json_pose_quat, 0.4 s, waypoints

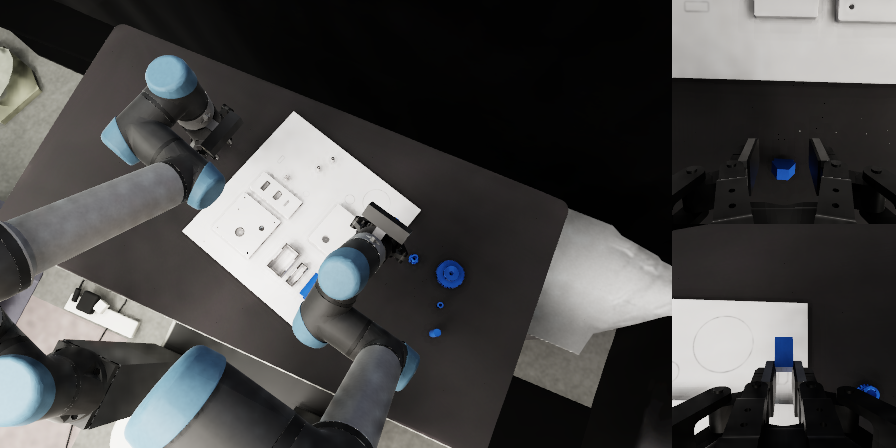R 541 -238 83, 55 -15 -82, -26 -97 0, 11. L 582 179 63, 1 -8 -100, -96 27 -3, 35. Camera 269 -231 1130, 22 9 -97, 39 -92 0
{"right": {"position": [0.541, -0.238, 0.083], "rotation": [0.040, 0.946, -0.123, 0.297], "gripper": 0.011}, "left": {"position": [0.582, 0.179, 0.063], "rotation": [0.022, 0.605, -0.795, 0.036], "gripper": 0.035}}

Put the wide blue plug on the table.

{"right": {"gripper": 0.000}, "left": {"position": [0.500, 0.038, 0.126], "rotation": [0.212, 0.674, -0.674, 0.214]}}
